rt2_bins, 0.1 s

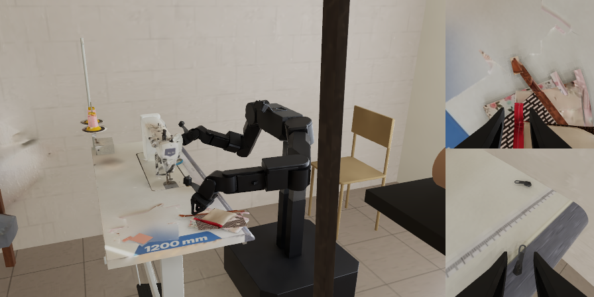R 469 -576 12, 59 -60 -54, -71 -70 0, 30. L 654 338 50, 33 -37 -87, -75 -66 0, 28. Base. Camera 1059 1638 805, -35 -87 -34, -93 37 0

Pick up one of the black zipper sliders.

0 128 128 129 127 128 128 255 128 128 128 128 128 128 179 128 128 128
